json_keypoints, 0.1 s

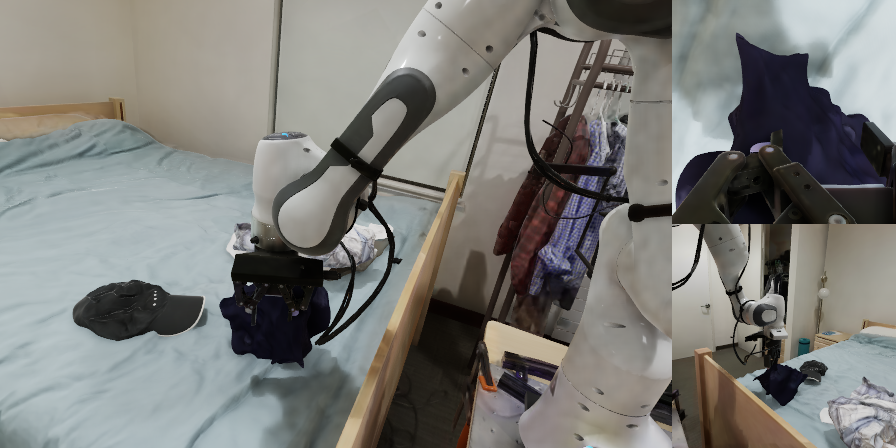R 518 55 236, 1 0 -100, 87 50 1, 61. Camera 219 529 695, 35 -84 -41, -90 -43 11
{"arm": {"points": [515.8, 55.1, 355.8, 482.4, 34.9, 235.3, 552.7, 75.1, 236.3]}}

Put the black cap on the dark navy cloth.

{"arm": {"points": [525.4, 57.5, 423.2, 499.1, 28.6, 302.9, 556.0, 85.0, 303.6]}}
